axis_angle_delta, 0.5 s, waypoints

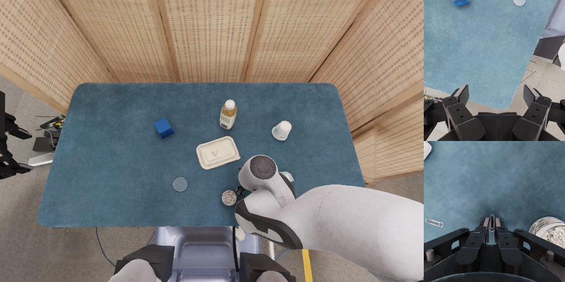R 383 -137 20, 1 -1 -100, -83 55 -1, 8. L 355 429 429, 0 1 -100, -91 -41 -1, 76. Camera 254 -7 852, 35 2 -94, 8 -100 0

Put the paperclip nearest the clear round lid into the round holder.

right position: 0.1 -0.2 0.1; rotation: 0.22 0.84 -0.49 0.5; gripper: 0.0
left position: 0.0 0.0 0.0; gripper: 7.6
